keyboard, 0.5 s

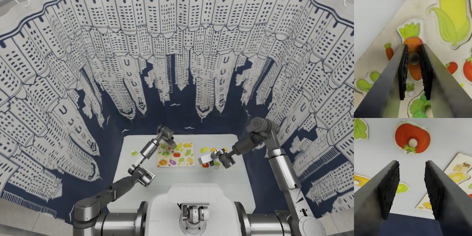R 207 1198 603, -11 94 32, -94 0 -34, 26. L -65 1252 760, 18 97 16, 69 0 -73, 12. Camera 1277, -1 76 65, 100 1 0

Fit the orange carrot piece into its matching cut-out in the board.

L> f4 x5
